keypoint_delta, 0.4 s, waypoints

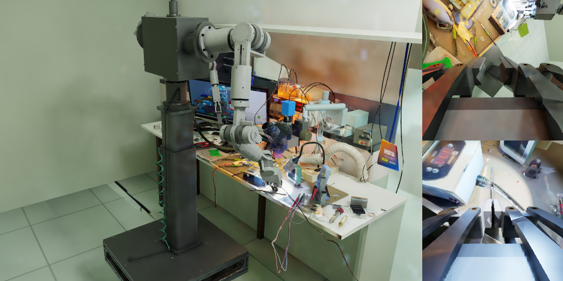R 333 888 1720, 28 77 58, 90 0 -43, 4. L 52 638 2064, 13 87 -47, -7 -47 -88, 26. Base. Camera 907, 0 34 94, 100 0 0

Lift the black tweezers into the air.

R503489502498510486490510490 L500499501500502503500498495 B500500500
